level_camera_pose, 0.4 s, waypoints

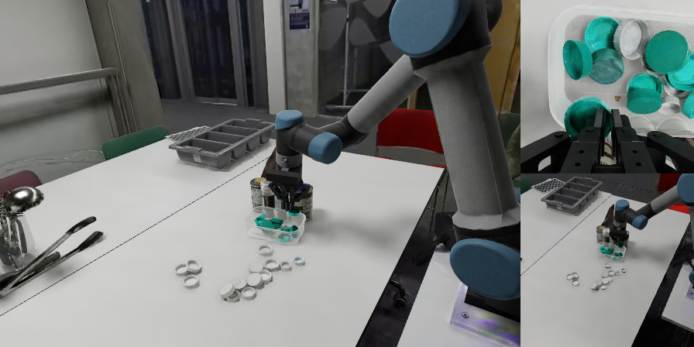R 58 527 922, -2 99 12, -94 -6 34, 5. Camera 617, -3 41 91, 100 6 0
R515632480498599512406494534005

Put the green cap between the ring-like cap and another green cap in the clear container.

R515634480499599511406495533000
